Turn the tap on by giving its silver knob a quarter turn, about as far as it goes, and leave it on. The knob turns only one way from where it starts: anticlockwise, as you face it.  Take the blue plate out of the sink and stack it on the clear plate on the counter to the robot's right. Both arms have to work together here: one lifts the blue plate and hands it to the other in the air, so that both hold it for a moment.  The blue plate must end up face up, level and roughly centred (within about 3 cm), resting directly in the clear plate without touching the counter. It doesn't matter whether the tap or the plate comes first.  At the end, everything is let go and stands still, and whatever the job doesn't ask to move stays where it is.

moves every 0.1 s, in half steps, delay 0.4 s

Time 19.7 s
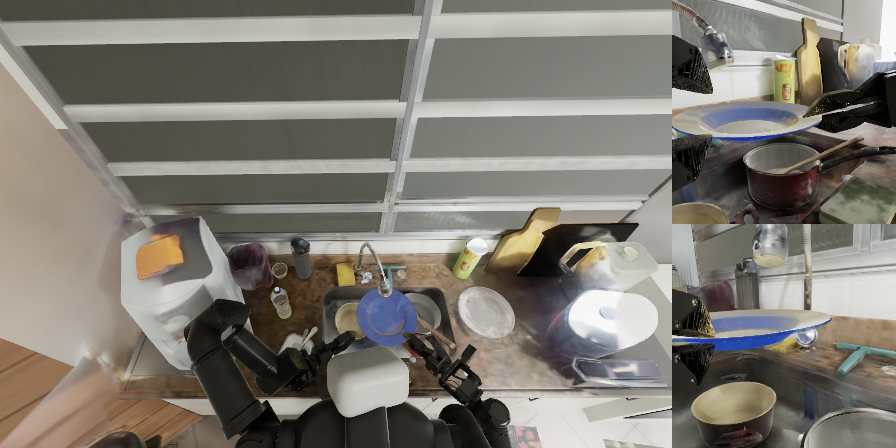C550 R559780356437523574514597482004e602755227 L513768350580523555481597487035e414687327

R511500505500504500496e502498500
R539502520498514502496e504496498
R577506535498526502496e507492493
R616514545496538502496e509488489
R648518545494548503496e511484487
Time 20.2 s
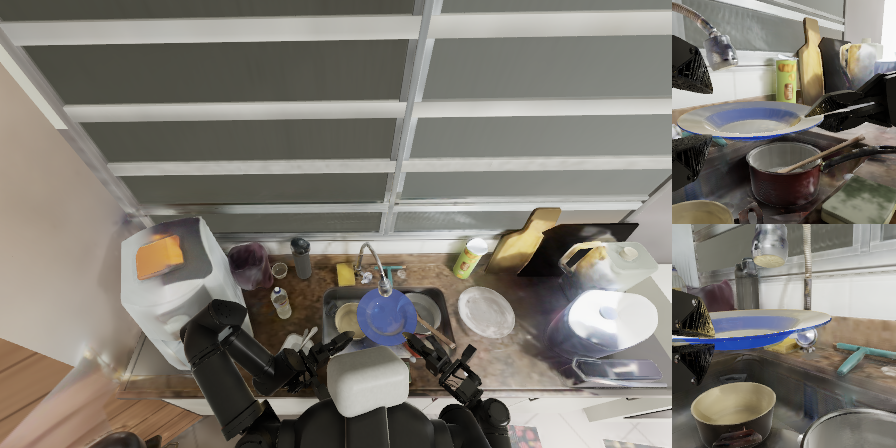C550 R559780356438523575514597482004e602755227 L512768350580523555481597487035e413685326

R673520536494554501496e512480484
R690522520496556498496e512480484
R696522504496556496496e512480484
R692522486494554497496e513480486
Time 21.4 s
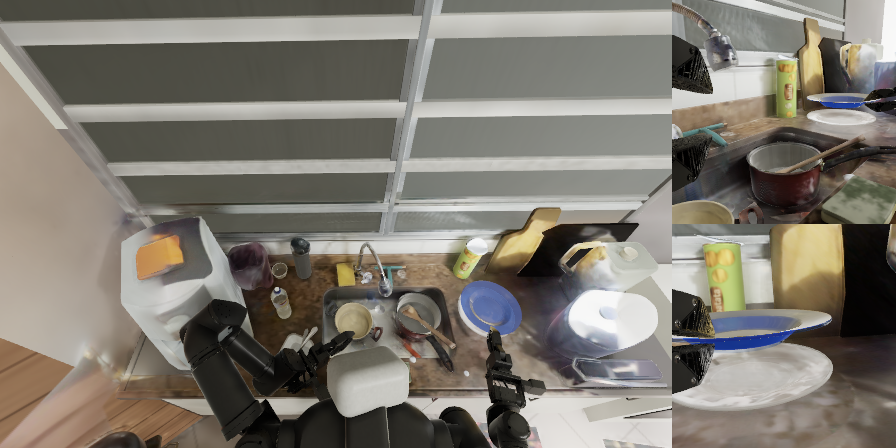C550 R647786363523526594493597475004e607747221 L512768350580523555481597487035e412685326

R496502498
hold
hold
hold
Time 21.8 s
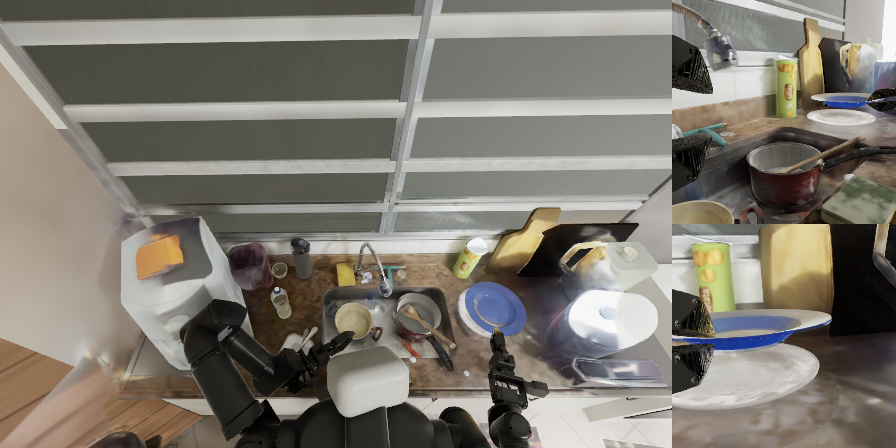C550 R649786363525526593492596475004e608747221 L512768350580523555481597487035e412685326

hold
R497506506496498500496
R495510511494498501496
R495510513494500503496
R499510512494502503496
R497508512
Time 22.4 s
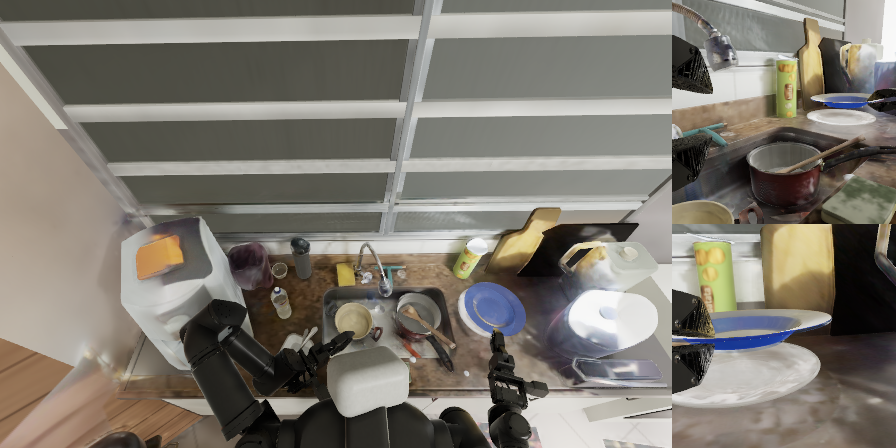C550 R648787363525527593493596474004e608747221 L512768350580523555481597487035e412685326

R497504510498500502496
R501508506
R504508504
R502508504498502500496
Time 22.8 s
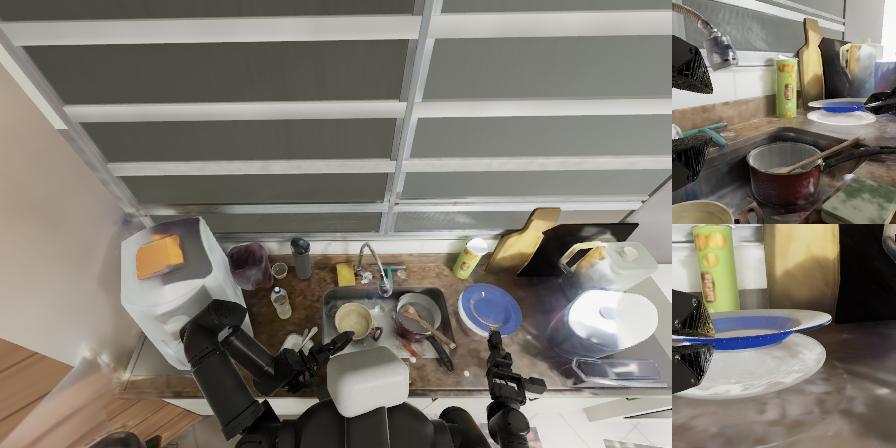C550 R647789365524532592492595469004e609747223 L512768350580523555481597487035e412685326

R502506504
R500504504
R502506504
R504504504
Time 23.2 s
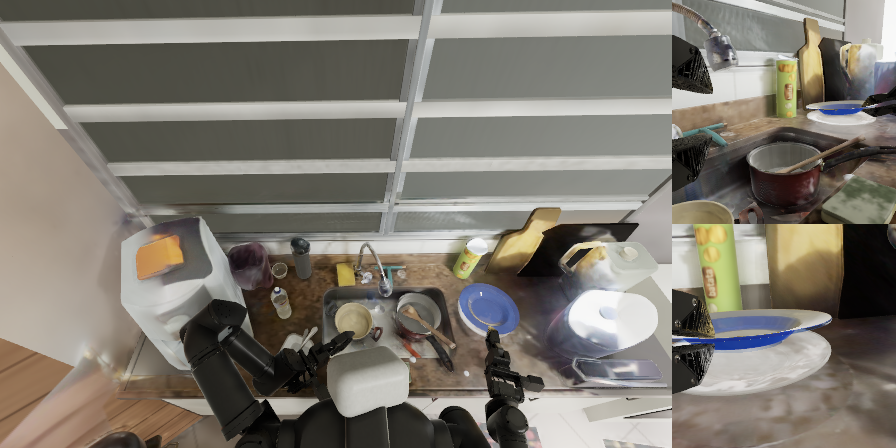C550 R647791365523534591491594468004e610748224 L512768350580523555481597487035e412685326

R504504502
R502504502
R502506502
R502504502
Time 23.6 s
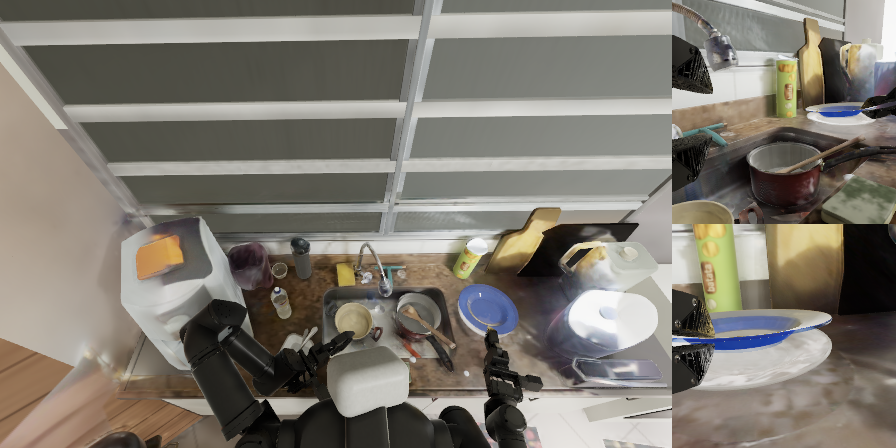C550 R646793366523534591491594467004e610748225 L512768350580523555481597487035e412685326

R504504502
R502506502
R502506502
R502504502
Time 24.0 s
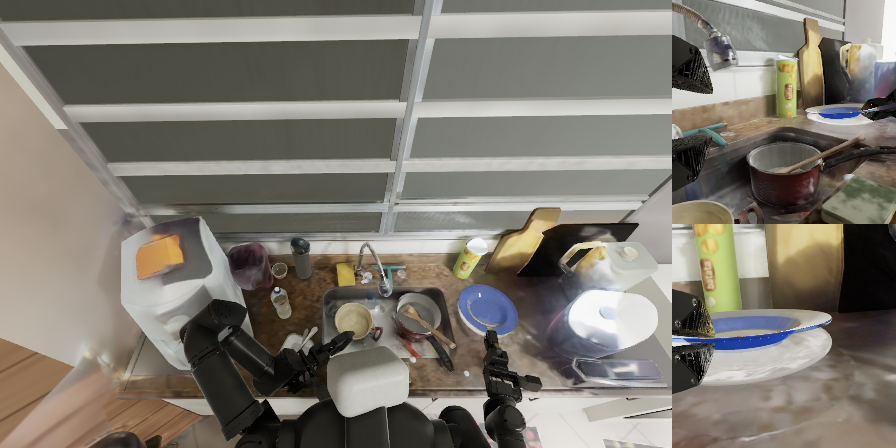C550 R646794366524534591491594467004e610749225 L512768350580523555481597487035e412685326

hold
hold
hold
hold
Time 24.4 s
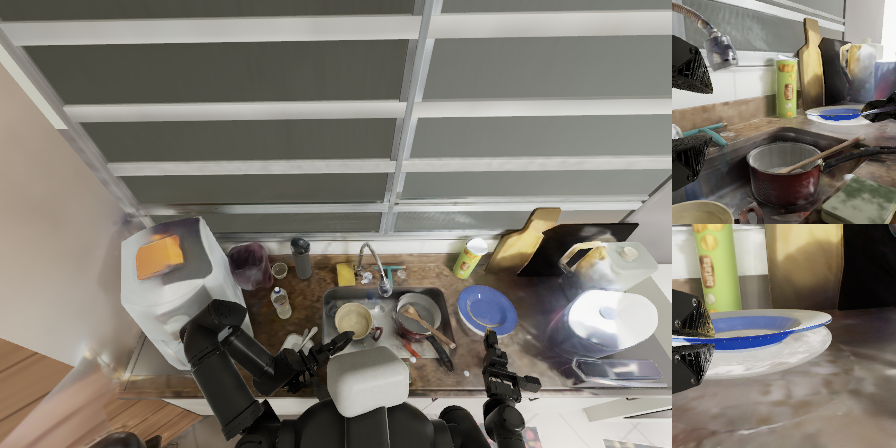C550 R647795366524534591491594467004e610749226 L512768350580523555481597487035e412685326

hold
hold
hold
R500500500500500502514
R500500500500500502508
R502502500498500500506
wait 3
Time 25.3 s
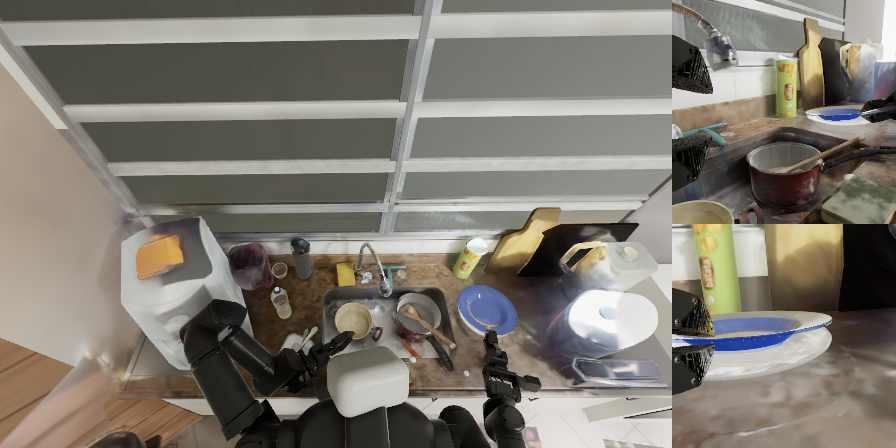C550 R647795366524534591491594468008e610749226 L512768350580523555481597487035e412685326

R498502486
R493500477
R493502477
R493504475
R493502471
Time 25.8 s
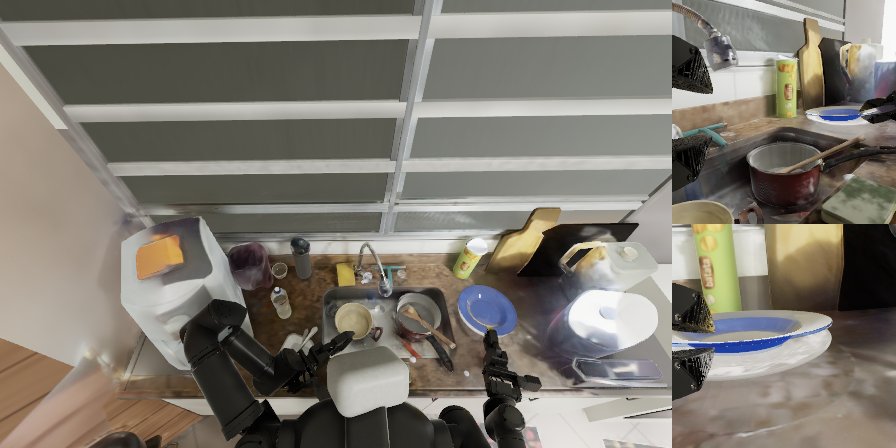C550 R647795366524534591491594467012e610749225 L512768350580523555481597487035e412685326

R493504475
R493504477
R491502473
R493504475
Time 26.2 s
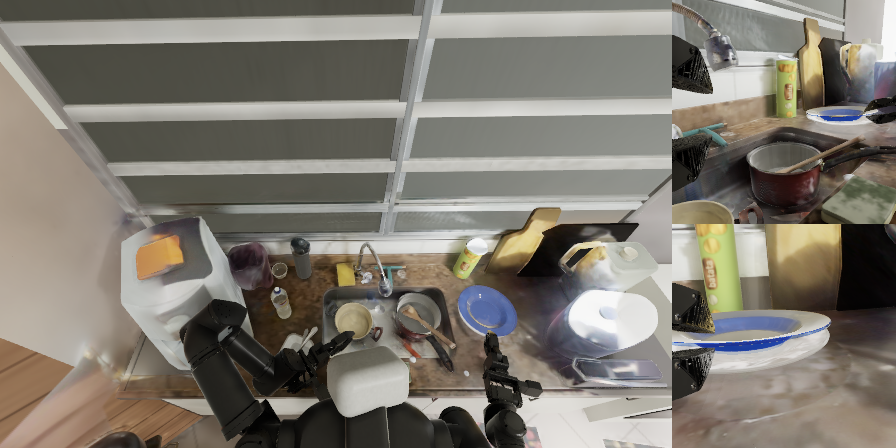C550 R646794363524534591491594467012e608747222 L512768350580523555481597487035e412685326

R492474481
R490440483
R471428491500500500540
R451436498500500500540
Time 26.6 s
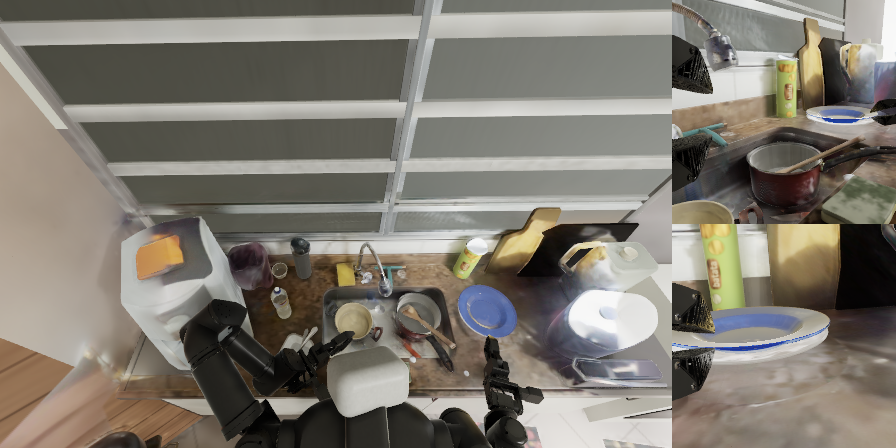C550 R644794357524534591491594468012e606745218 L512768350580523555481597487035e412685326

R430440506500500500540
R423446509498500500531
R415448512500498502520
R417446514500498502511
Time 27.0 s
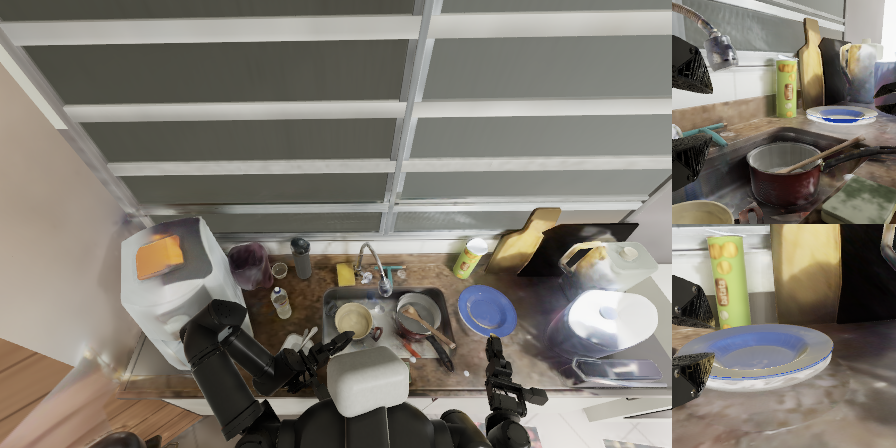C550 R642784355524534591491594467020e604742214 L512768350580523555481597487035e412685326

R449470508e504502504
R478490505e510494501
R496508498
R496508496
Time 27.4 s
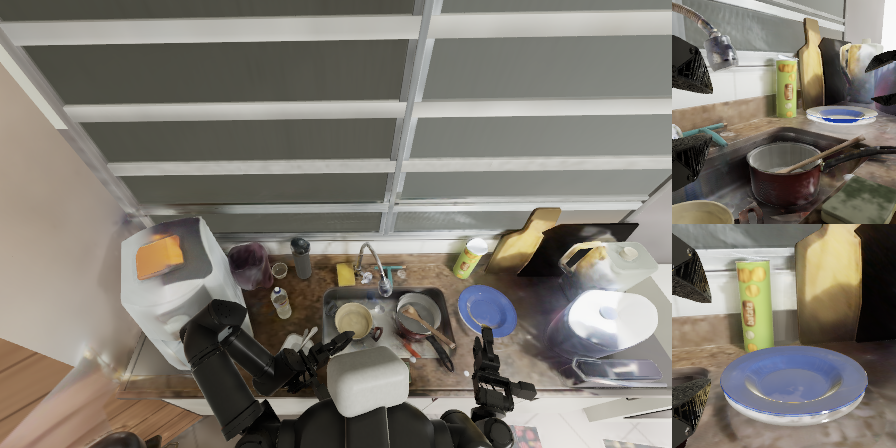C550 R626770357525534591492594467067e600743212 L512768350580523555481597487035e412685326

R498508496
R498508498
R498504498
hold
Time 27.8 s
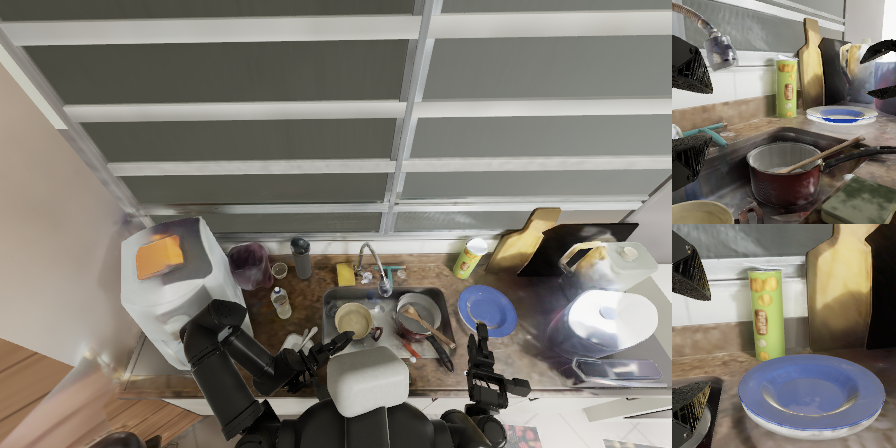C550 R622767358524533591491594468069e600743213 L512768350580523555481597487035e412685326

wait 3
R496506504500500502500e498506504
R488522516499498506500e498518514
R474542533499494512500e495536531
R454558554500490518500e493550547
R436566570499486522500e491562563
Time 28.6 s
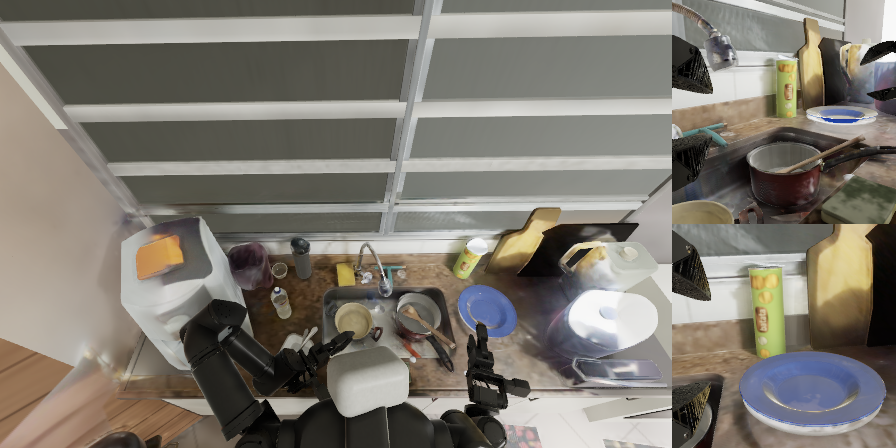C550 R621768358524534591491594467069e600744213 L512768350580523555481597487035e412685326

R411568587499480524500e489568580
R391564601499476526500e489568596
R370556610499472526500e489564610
R352540616501468522500e488558620
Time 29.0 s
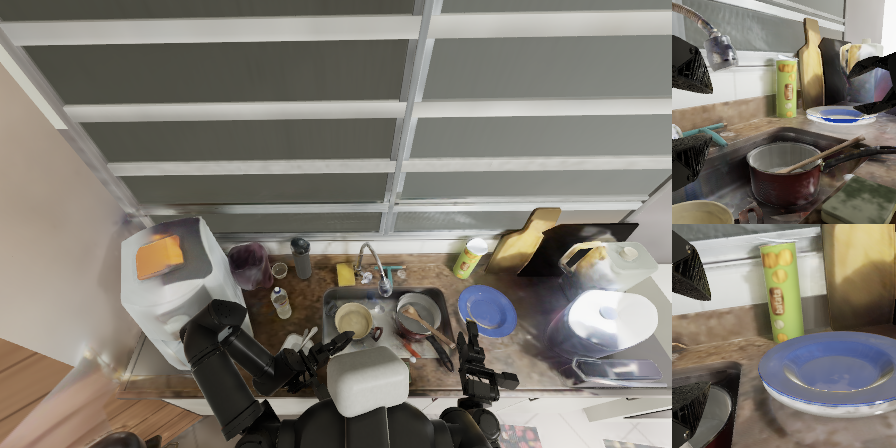C550 R614778366515538591483592465069e599751220 L512768350580523555481597487035e412685326

R340524615500464520500e486548626
R337508607500462516500e485534631
R342494599501464512500e487522628
R351484586503464508500e488510622
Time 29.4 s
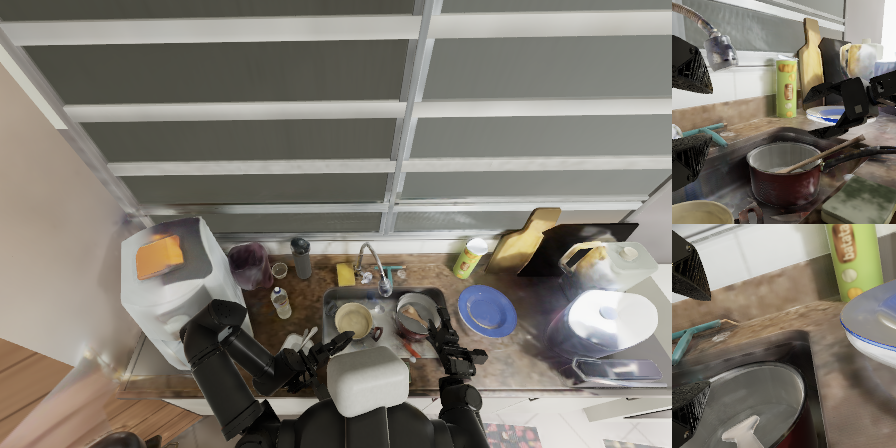C550 R590792385491540591474587459069e597763239 L512768350580523555481597487035e412685326

R365480572502466504500e489500612
R390478559502472500500e489494598
R413476544502476498500e491490580
R437480531502482498500e493490559
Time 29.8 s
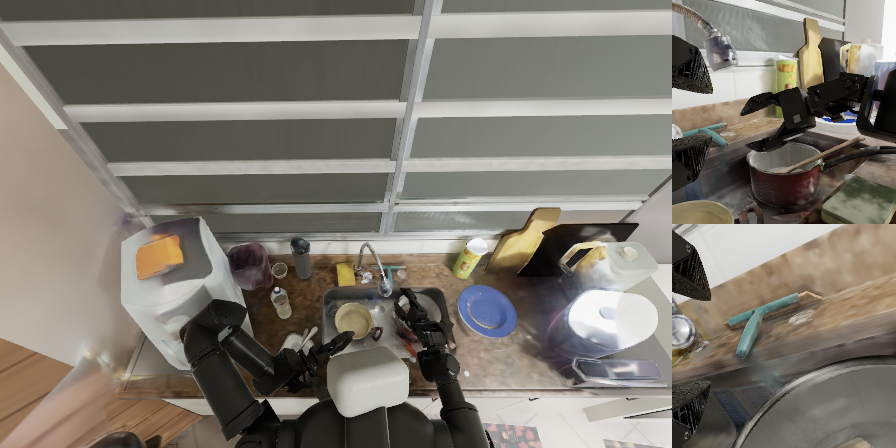C550 R557795405463538584477584451069e594770263 L512768350580523555481597487035e412685326

R464486520502490500500e496492537
R485494510e498496516
R496498504
R500496502
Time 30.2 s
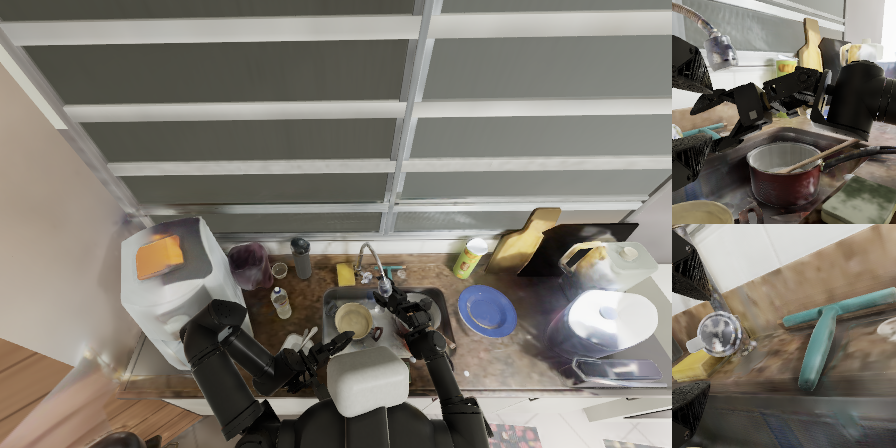C550 R536791415447538576486584448069e592769281 L512768350580523555481597487035e412685326

R500496502
R500496502
R500496502
hold
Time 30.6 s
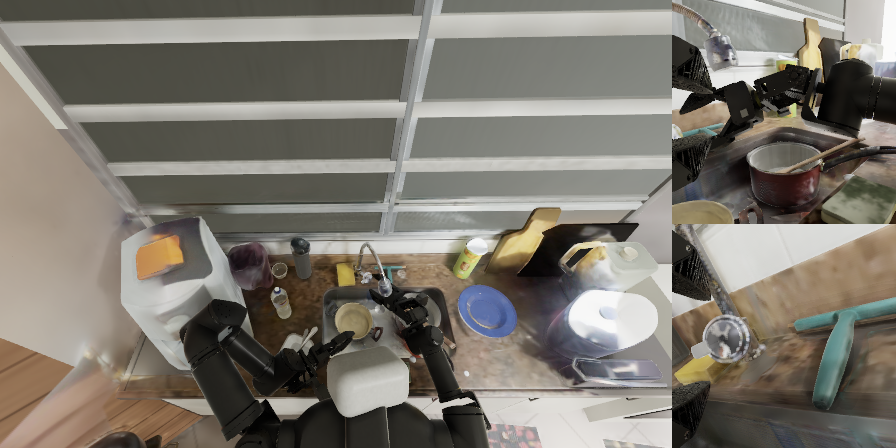C550 R533791417444538574488585448069e592768285 L512768350580523555481597487035e412685326

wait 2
R497502506
R495504513
R493506513
R493508511
R493508509
R495506507e511492511
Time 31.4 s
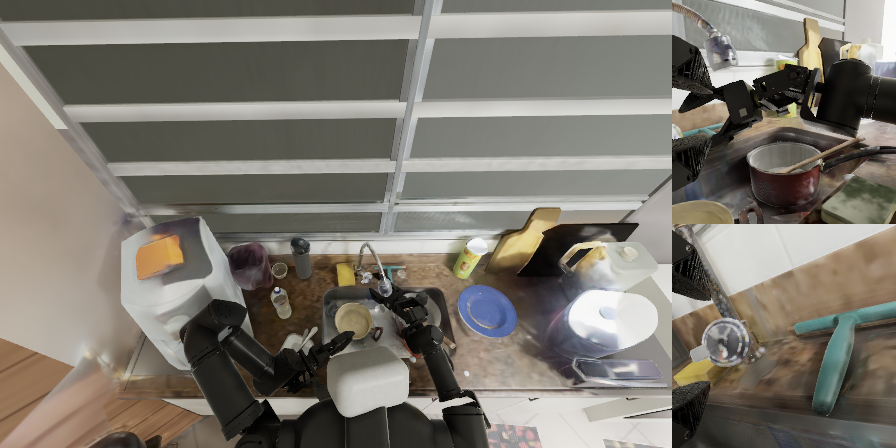C550 R533790418444537574488585448069e592768286 L512768350580523555481597487035e412685326

R495504507e515492510
R497508506
R497508506
R499506506
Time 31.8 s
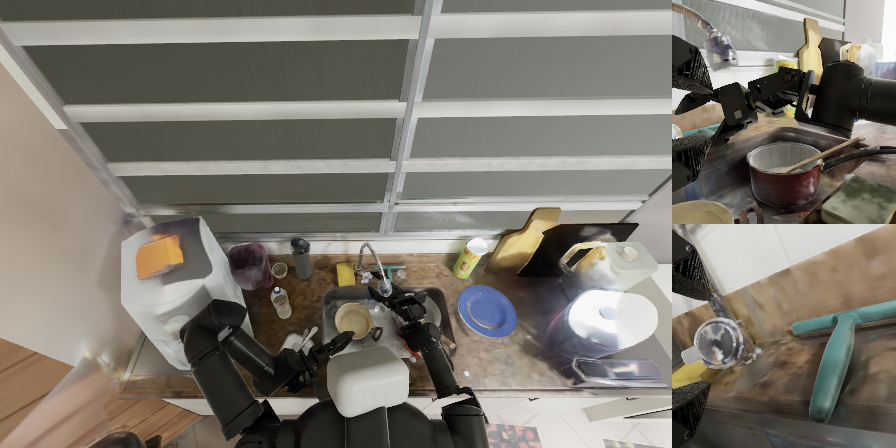C550 R531791420444537574487585448069e591768288 L512768350580523555481597487035e412685326

R496504504
R494504505
R496504502
R494504503e509494507
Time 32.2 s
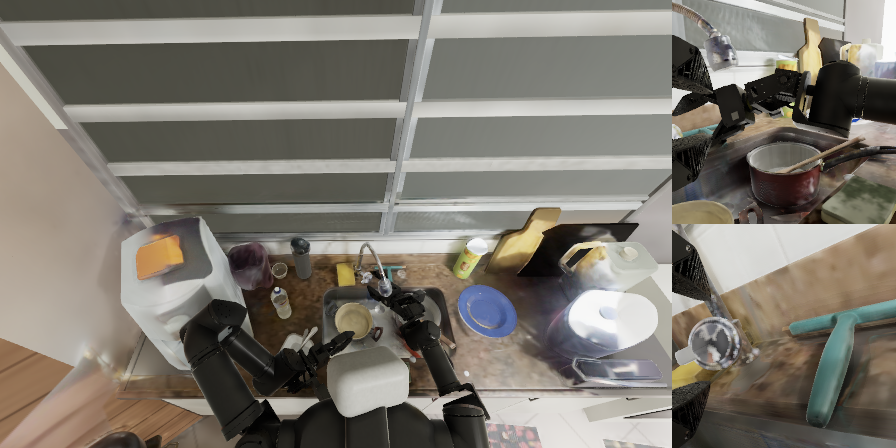C550 R531792422444537574488585448069e592767290 L512768350580523555481597487035e412685326

R494506505e511494509
R496506504
R498506504
R499506506
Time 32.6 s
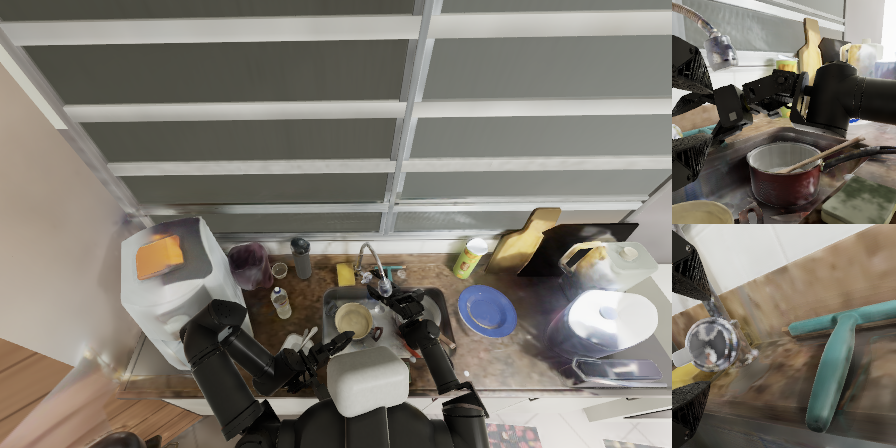C550 R530792422444537574487585448069e592766291 L512768350580523555481597487035e412685326

R496506504
R496502500500500498460
R498502498500500498460
R498502498500500500468
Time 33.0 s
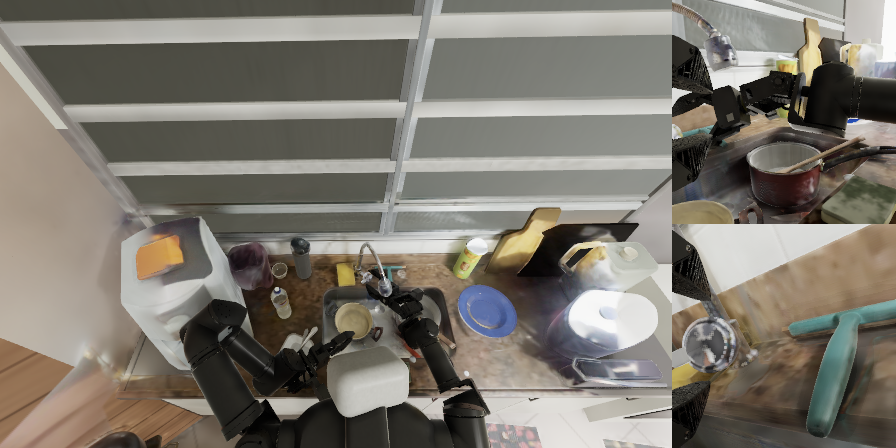C550 R530793424444537574488585448069e593765293 L512768350580523555481597487035e412685326

R500498502500502502481
R500498502500502500481
R500496502500500500481
R500496502514492482490
